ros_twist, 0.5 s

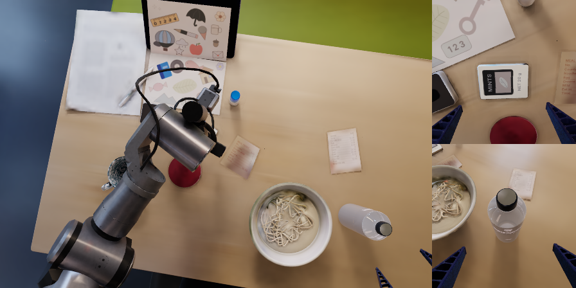R 269 -409 202, 60 38 -70, 53 -85 0, 103. L 476 84 74, 16 -6 -98, -33 -94 0, 103. Camera 407 16 904, 6 2 -100, 18 -98 -1

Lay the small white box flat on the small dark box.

right_twist: {linear: {x: -0.001, y: 0.000, z: 0.000}, angular: {x: 0.00, y: 0.00, z: 0.00}}
right_gripper: {position: 0.103}
left_twist: {linear: {x: 0.011, y: -0.005, z: -0.078}, angular: {x: 0.00, y: 0.00, z: 0.00}}
left_gripper: {position: 0.103}
